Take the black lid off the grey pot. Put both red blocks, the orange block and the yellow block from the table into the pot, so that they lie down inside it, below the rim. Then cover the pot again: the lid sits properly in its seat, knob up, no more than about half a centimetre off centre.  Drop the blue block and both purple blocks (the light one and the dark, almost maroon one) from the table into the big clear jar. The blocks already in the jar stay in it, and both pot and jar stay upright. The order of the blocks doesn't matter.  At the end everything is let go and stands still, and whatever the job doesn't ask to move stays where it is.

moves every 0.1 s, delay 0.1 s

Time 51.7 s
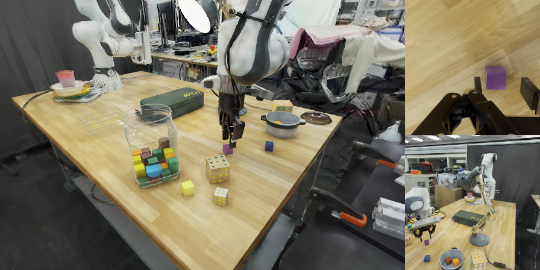C529 R522590396501600499531499405051e573432355

R496518504
R496513504
R496509504500499500460
R496507504500499500460
R497507504500499500460
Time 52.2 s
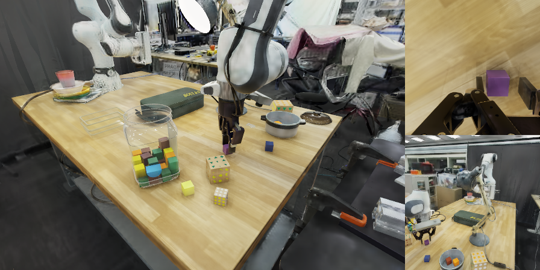C529 R521593396501600499532499405037e571434356

R498507503500499500463
R499506502500499500473
R500505501500500499475
R502494500500500499475
R503483498500500499475
R502457499
R502431499
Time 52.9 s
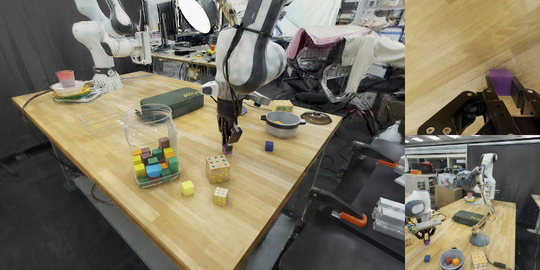C529 R520592397500600500532500405025e573432355

R499405495
R497389489
R491387476
R487391465
R474409450
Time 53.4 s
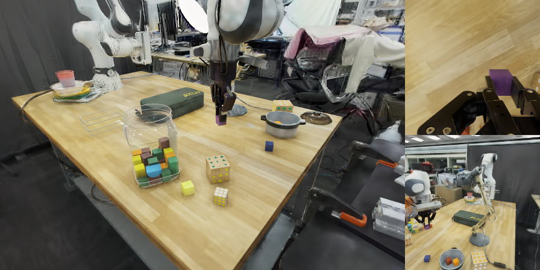C529 R513560398500600500533500406025e583420344

R462424441
R447437440
R438445445
R430449459
R425451471
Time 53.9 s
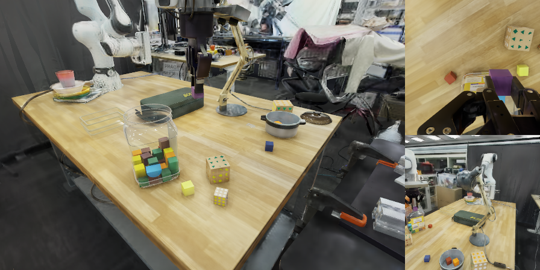C529 R492535379499600501533501406025e587415334

R424466483
R424481489
R441516493498501498490
R457545494498501497490
R476567495498500497490
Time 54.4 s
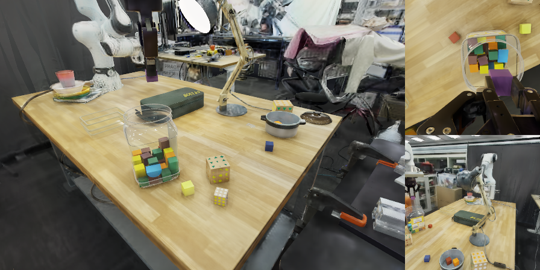C529 R469530375499600500532501405025e576422337

R486576495
R492565495
R495550494
R496525495
R497507496
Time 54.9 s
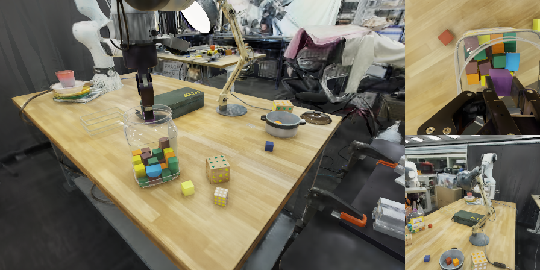C529 R466557374501600498533498405025e565432343

R497495496
R498491496
R499492496
R501493495
R502494495
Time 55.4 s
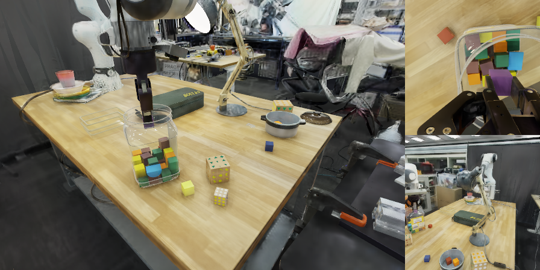C529 R465557374500600498533498405025e564433343

R503494497
R504495498
R505496499
R506499499
R506500499
